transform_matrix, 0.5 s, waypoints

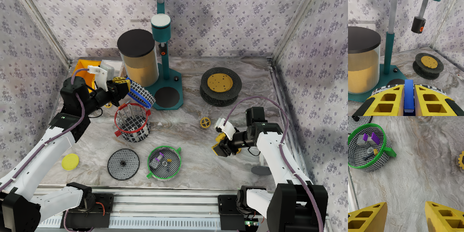R 211 -200 111, 14 67 -73, 85 -46 -26, 41. L 366 136 303, 75 -63 -21, -59 -77 23, 9. Camera -84 -49 877, 48 2 -88, 1 -100 -2
right matrix: 0.509 0.849 0.140 0.211 0.584 -0.461 0.668 -0.200 0.632 -0.259 -0.731 0.111; gripper: 0.041
left matrix: 0.304 -0.591 0.748 0.366 0.051 -0.774 -0.632 0.136 0.951 0.230 -0.205 0.303; gripper: 0.009

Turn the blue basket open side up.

right matrix: 0.846 0.208 0.491 0.201 0.167 -0.978 0.127 -0.306 0.506 -0.026 -0.862 0.102; gripper: 0.042
left matrix: 0.481 -0.330 0.812 0.441 0.088 -0.904 -0.419 0.269 0.872 0.273 -0.405 0.326; gripper: 0.000
